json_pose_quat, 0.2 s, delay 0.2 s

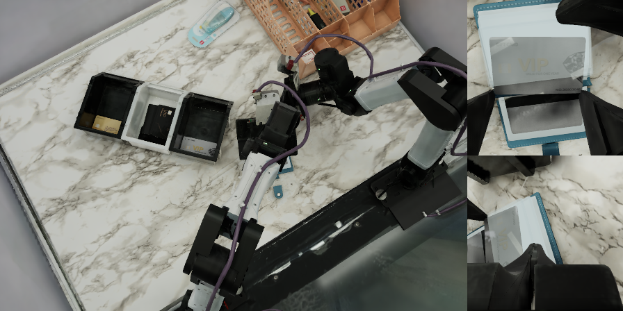R 319 -97 33, 39 84 -36, 70 -53 -48, 0. L 261 -36 32, 44 -27 -85, -44 -90 6, 87. Camera 49 195 1062, 22 -14 -97, -53 -85 0
{"right": {"position": [0.319, -0.097, 0.033], "rotation": [0.419, -0.790, -0.241, -0.378], "gripper": 0.000}, "left": {"position": [0.261, -0.036, 0.032], "rotation": [0.087, 0.939, -0.211, 0.256], "gripper": 0.087}}

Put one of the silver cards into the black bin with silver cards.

{"right": {"position": [0.313, -0.097, 0.028], "rotation": [0.423, -0.796, -0.239, -0.363]}, "left": {"position": [0.263, -0.038, 0.036], "rotation": [0.085, 0.937, -0.214, 0.262]}}
